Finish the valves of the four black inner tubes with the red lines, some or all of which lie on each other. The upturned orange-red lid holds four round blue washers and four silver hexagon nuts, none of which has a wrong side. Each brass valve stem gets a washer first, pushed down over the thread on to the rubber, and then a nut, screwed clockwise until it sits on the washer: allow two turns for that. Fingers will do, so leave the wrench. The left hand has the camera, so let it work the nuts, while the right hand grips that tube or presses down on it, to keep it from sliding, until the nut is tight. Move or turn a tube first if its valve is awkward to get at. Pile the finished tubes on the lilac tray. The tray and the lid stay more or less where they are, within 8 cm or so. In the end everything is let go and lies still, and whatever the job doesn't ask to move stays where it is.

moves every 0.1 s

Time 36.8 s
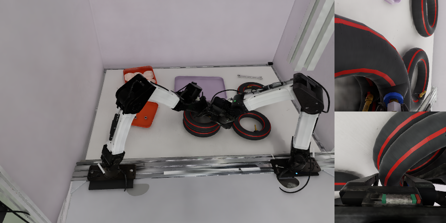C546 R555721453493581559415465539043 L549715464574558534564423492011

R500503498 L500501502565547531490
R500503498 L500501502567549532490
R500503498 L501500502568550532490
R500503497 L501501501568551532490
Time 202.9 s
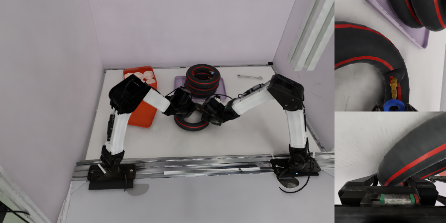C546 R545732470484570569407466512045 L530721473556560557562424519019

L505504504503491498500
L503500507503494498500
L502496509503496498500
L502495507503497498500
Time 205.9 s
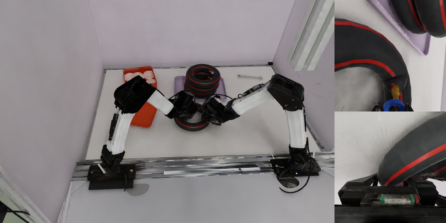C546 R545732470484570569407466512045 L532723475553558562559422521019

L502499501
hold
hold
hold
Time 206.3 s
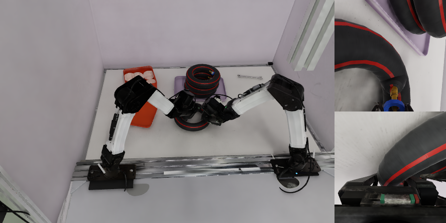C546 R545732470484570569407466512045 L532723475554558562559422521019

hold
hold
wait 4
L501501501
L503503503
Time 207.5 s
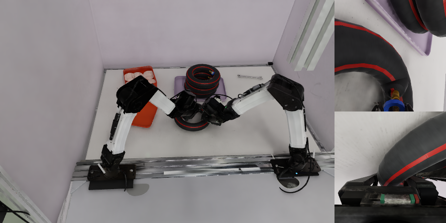C546 R545732470484570569407466512045 L534725476553558562562424519019

L504505506511510511500
L504504507512512513500
L503504506510510511500
L504504506511511512500
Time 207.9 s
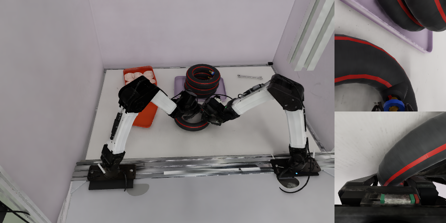C546 R545732470484570569407466512045 L535726477553558562569428508019

L504505506511512513500
L503504506510511511500
L502503504507508508500
L501501502504506504500
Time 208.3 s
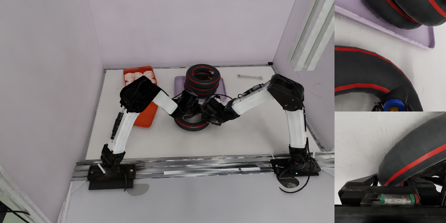C546 R545732470484570569407466512045 L536727478552558563576435497019

L501501502503504502500
L500501502502503502500
L501501502502503501500
L501501501501503501500
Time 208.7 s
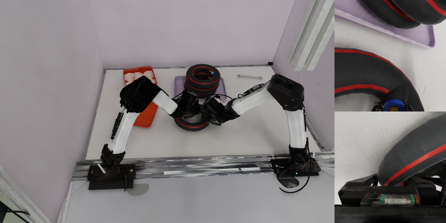C546 R545732470484570569407466512045 L536727478552558563577437494019

L502501500
L502501500
L502501500
L502501500500501499514
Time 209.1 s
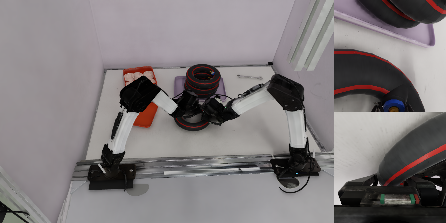C546 R545732470484570569407466512045 L536727478553558562578438492020

L502501500499501498509
L502501500499500498506
L500497501
L499495503
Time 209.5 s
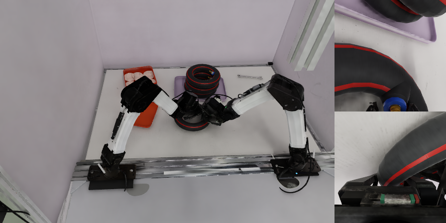C546 R545732470484570569407466512045 L537728478554559560577437492029

L499495503
L498495502
L495492498499498500500
L493489494498499501500
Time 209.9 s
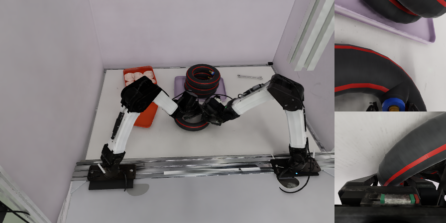C546 R545732470484570569407466512045 L537728478554558560577437492029

L484477485495498504500
L477465476491498507500
L476443475487493507500
L477432477483488508500
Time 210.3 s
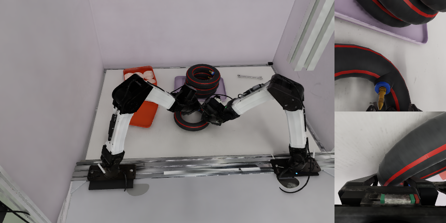C546 R545732470484570569407466512045 L533715475551563559578438498029

L464439488478480508500
L448452493475475509500
L420486496472473511500
L401508500471472512500
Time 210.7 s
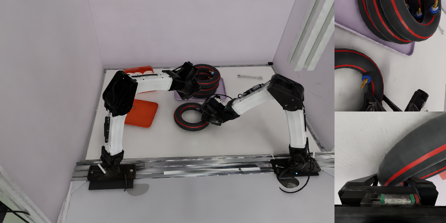C546 R545732470484570569407466512045 L524695477540572557576439523029

L392518504472473511500
L396515503473475508500
L405509501475477505500
L411504500476479503500
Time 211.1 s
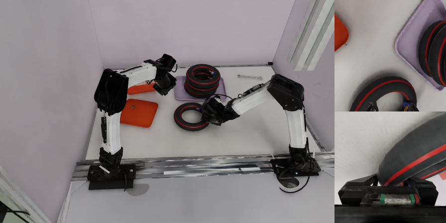C546 R545732470484570569407466512045 L496699484521585549569452554029

L414500500477479502500
L415501499477480502500
L416508498475479502500
L417517497472480502500
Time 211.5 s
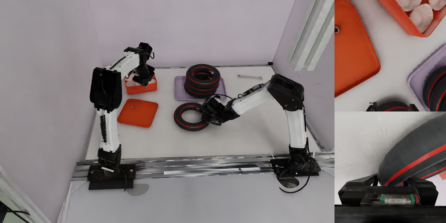C546 R545732470484570569407466512045 L465694493510591540550461577029

L430540492469478502500
L442556488468477501500
L468571480469479501500
L487577478472480500500
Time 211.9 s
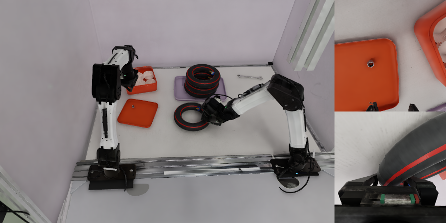C546 R545732470484570569407466512045 L446709496502598519530481594029

L499568479477483500500
L501559479481484500500
L501546479484488501500
L501536479486491501500
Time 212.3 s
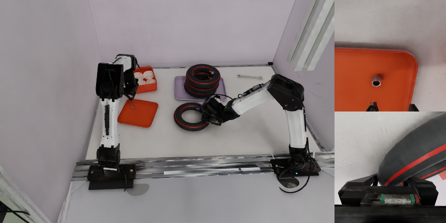C546 R545732470484570569407466512045 L446724496501600508516492598029

L501524479489494501500
L501517479490496501500
L501513478490498501500
L501513477490499501500
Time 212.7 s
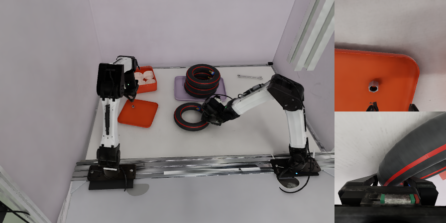C546 R545732470484570569407466512045 L446725497501600508512492599029

L501513477490500501500
L501513477490500501500
L501512478490500501500
L501509482492500501500
